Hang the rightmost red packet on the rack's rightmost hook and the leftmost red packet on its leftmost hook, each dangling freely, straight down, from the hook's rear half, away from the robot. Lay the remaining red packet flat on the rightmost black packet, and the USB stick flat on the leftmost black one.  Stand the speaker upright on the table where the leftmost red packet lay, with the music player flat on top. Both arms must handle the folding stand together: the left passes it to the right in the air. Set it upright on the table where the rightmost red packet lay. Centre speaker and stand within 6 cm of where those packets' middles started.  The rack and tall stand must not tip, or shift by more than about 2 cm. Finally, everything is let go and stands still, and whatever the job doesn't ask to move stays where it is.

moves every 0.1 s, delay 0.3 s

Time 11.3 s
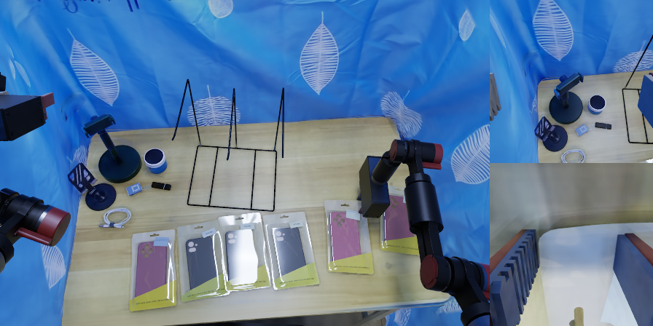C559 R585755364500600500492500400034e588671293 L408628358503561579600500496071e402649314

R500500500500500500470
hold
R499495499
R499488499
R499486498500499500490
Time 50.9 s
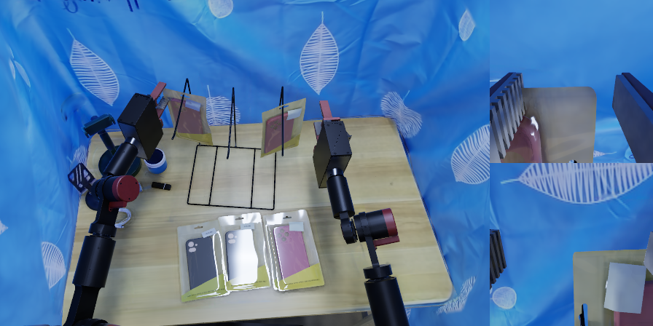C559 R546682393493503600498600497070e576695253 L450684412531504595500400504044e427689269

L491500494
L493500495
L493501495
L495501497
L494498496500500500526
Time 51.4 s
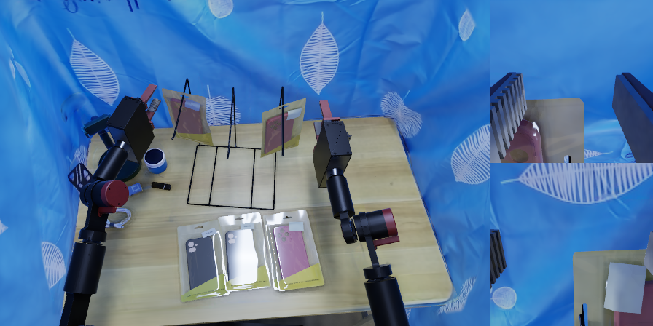C559 R546682393493503600498600497070e576695253 L444683409531503595500400503044e423691267

L491494495500500500526
L490493494500500500516
L490493494
L490493495
L494496497
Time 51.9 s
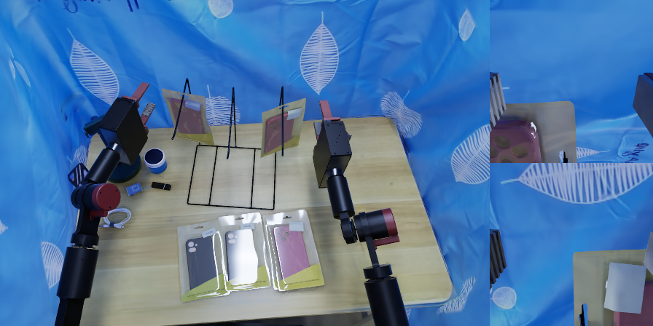C559 R546682393493503600498600497070e576695253 L441681406531503595500400503068e421693265

L498499499
hold
hold
hold
L504506499499501503500e501500500
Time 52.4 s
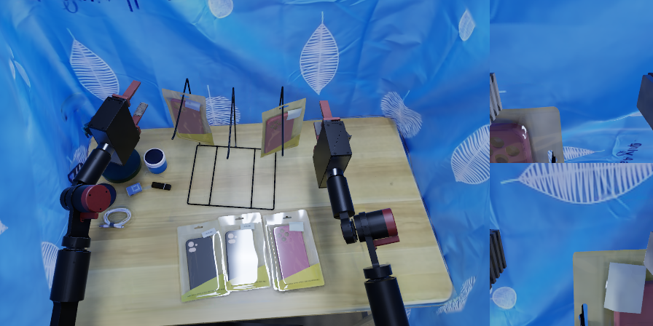C559 R546682393493503600498600497070e576695253 L437679405531503595500400503070e419693264

L512522496496504513500e499501499
L520542490493508527500e495502497
L524559484491512537500e493503496
L520572477490515544500e492504494
L512580469489518549500e491504493
L501578464489519549500e490504493
L490571461489519547500e491504493
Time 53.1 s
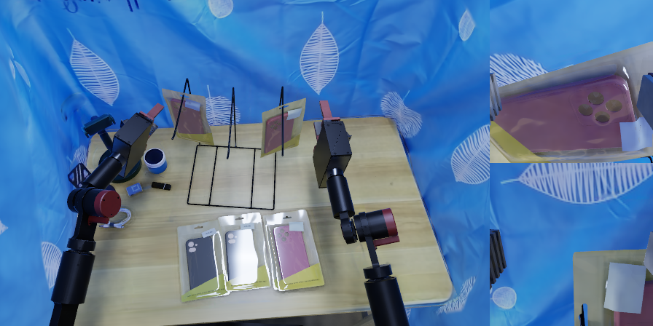C559 R546682393493503600498600497070e576695253 L447704398537533587553416509070e416694263

L481562461489518544500e491503493
L478548466490516537500e492503495
L480533474492513528500e494502496
L487517485496507516500e497501497
L495506495499503506500e499501498
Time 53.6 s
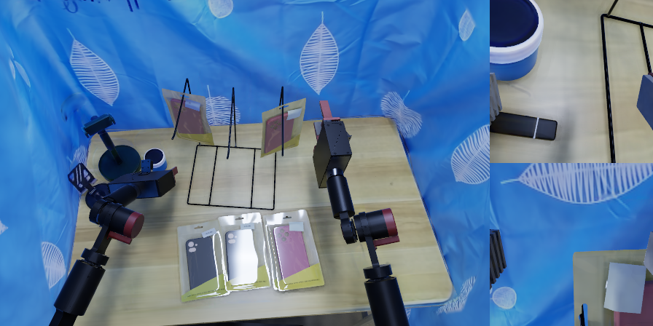C559 R546682393493503600498600497070e576695253 L442737380521570568597479491070e412696260

L499502499
hold
hold
hold
L500504504
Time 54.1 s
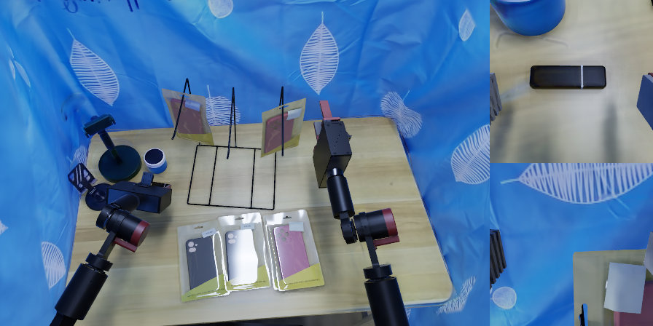C559 R546682393493503600498600497070e576695253 L437744374512577563598500482070e411697259

L500509507
L501511508500499499500
L501511509
L501505505
L500505506
L501510507
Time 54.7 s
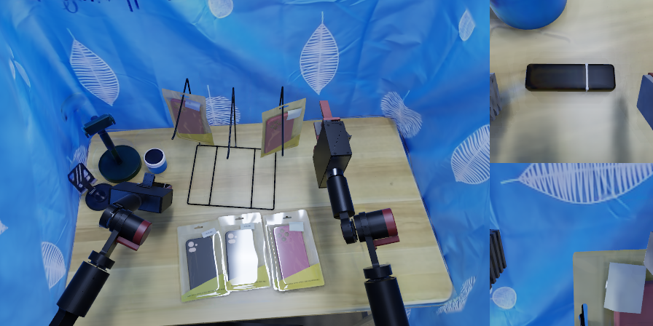C559 R546682393493503600498600497070e576695253 L437749376511577563598500482070e411696261

L501510508
L501508508
L500504504501500500495
L500501501500500500495
L500500500500500500491
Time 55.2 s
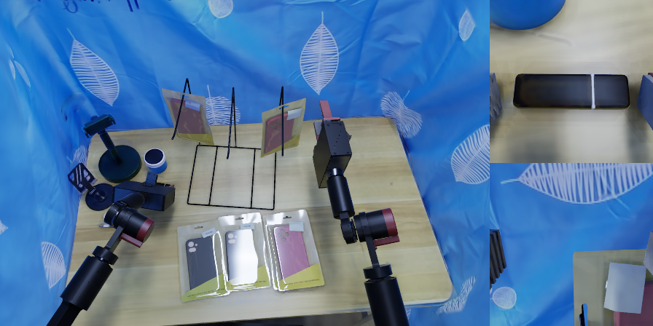C559 R546682393493503600498600497070e576695253 L438753380511577563598500482070e411695264

L500500500500500500491
L500500500500500500491
L500500500500500500491
L500500500500500500491
L500500501500500500491
